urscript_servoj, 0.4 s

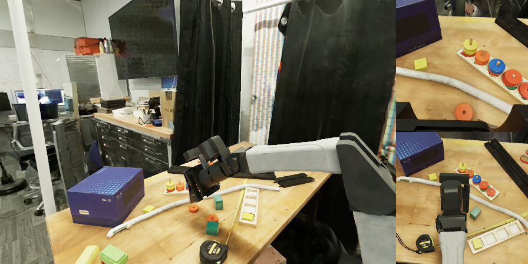R joints 7 104 88 -22 4 3, 501 52 61, 79 3 -61, 3 -100 0, 46. Camera 66 440 447, 71 -66 -25, -69 -73 -4
servoj([0.1231, 1.8238, 1.5400, -0.3776, 0.0725, 0.0584])
rq_move(96)

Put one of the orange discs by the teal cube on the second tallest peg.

servoj([0.1239, 1.8383, 1.5431, -0.3710, 0.0774, 0.0600])
